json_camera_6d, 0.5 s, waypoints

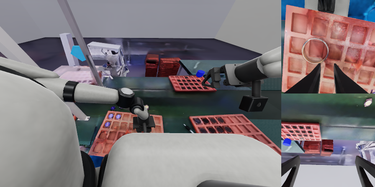R 303 -43 319, -1 17 98, -100 3 -1, 89. L 16 212 423, 2 87 50, -100 5 -6, 21. Base. Camera 598, 1 -70 -71
{"right": {"position": [0.303, -0.043, 0.319], "rotation": [0.034, 0.984, -0.173, -0.999, 0.033, -0.013], "gripper": 0.089}, "left": {"position": [0.016, 0.212, 0.423], "rotation": [0.077, 0.498, -0.864, -0.997, 0.054, -0.057], "gripper": 0.021}, "base": [0.000, 0.000, 0.000]}

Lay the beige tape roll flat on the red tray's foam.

{"done": true}
